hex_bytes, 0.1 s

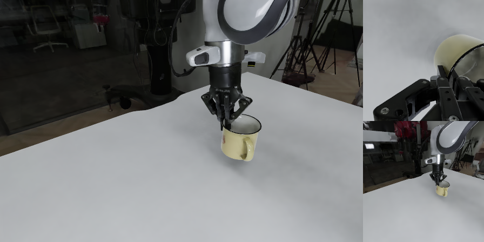R 111 317 486, 9 99 -10, 78 -13 -61, 9. Camera 421, -1 52 85, 100 2 0

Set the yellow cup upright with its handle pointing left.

8237FA8027FC7B4A55FFF
